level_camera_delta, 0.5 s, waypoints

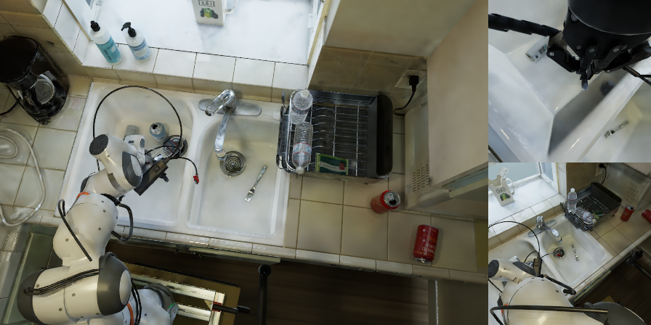R -314 1290 349, 30 95 0, 72 -23 65, 13. Camera 1289, 0 96 29, 100 0 0

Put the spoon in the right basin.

R580450470516525503487
